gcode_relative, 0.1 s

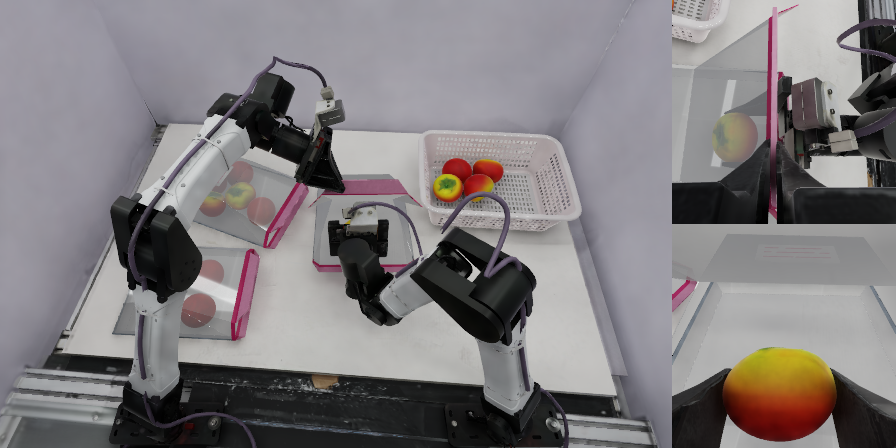R 389 -51 76, 99 1 -16, 2 -100 2, 69. L 379 -16 241, -15 -90 -42, -94 0 33, 3. Camera -129 -27 838, 57 3 -82, 1 -100 -3

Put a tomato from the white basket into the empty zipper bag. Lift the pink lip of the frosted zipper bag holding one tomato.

T1 G91 G1 X-1.3 Y-0.3 Z-0.2 A0.0 B0.0 C0.0 S40.5
T2 G91 G1 X1.1 Y-0.2 Z-0.7 A0.2 B0.5 C0.0 S0.0
